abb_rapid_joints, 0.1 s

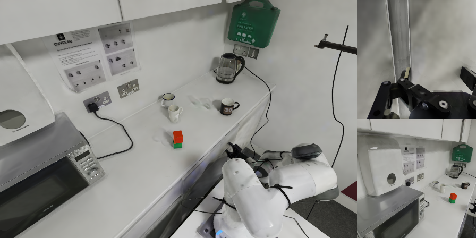R joints 58 -85 -148 -101 60 111 -77, 299 -453 -198, 99 2 17, -17 -1 99, 87. Camera -16 332 770, 54 -51 -67, -70 -72 -1
MoveAbsJ [57.6,-85.0,-147.5,-101.3,60.0,111.2,-77.4], vmax, fine, tool0;
g_MoveTo 87.4;

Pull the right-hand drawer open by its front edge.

MoveAbsJ [55.5,-83.3,-149.3,-102.1,58.6,106.8,-76.3], vmax, fine, tool0;
